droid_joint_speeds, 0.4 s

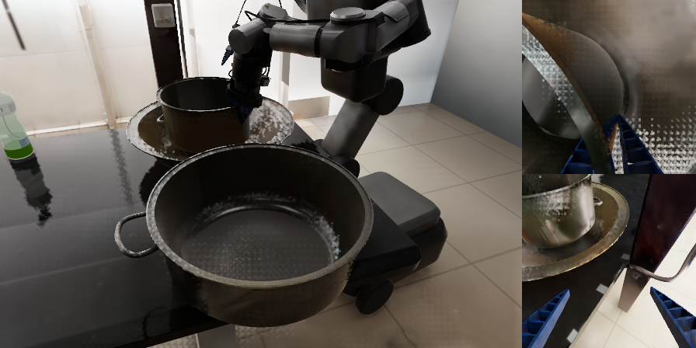R joints 34 -28 -54 -124 84 -73 37, 244 -415 196, 75 31 -59, 39 -92 2, 101. L joints -82 40 -67 -86 -92 -74 -1, 411 6 152, 0 -27 -96, -48 84 -24, 20. Camera 857 947 613, -41 -73 -54, -88 48 1

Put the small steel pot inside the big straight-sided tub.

[0.00, 0.00, 0.00, 0.00, 0.00, 0.00, 0.00, 0.00, -0.39, 0.27, 0.11, -0.06, 0.42, -0.36, -0.08, 1.00]
